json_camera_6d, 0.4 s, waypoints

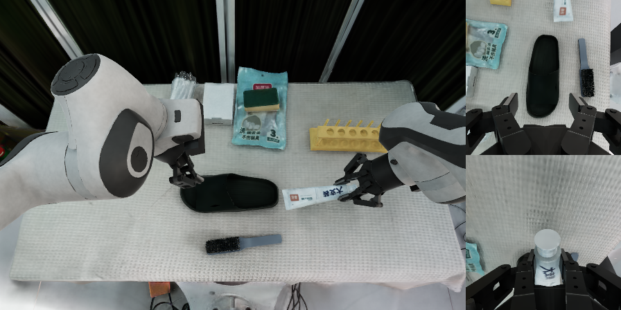R 275 87 763, -51 41 76, 13 91 -40, 27. L -76 16 652, 34 35 87, 7 92 -39, 65. Camera 855, 0 -40 -92
{"right": {"position": [0.275, 0.087, 0.763], "rotation": [0.847, 0.106, 0.520, 0.132, 0.907, -0.399], "gripper": 0.027}, "left": {"position": [-0.076, 0.016, 0.652], "rotation": [0.938, -0.197, -0.286, 0.073, 0.916, -0.394], "gripper": 0.065}}

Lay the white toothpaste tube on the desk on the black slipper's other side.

{"right": {"position": [0.357, 0.114, 0.798], "rotation": [0.844, 0.103, 0.526, 0.140, 0.905, -0.401], "gripper": 0.000}, "left": {"position": [-0.077, 0.017, 0.653], "rotation": [0.940, -0.201, -0.277, 0.082, 0.917, -0.390], "gripper": 0.065}}
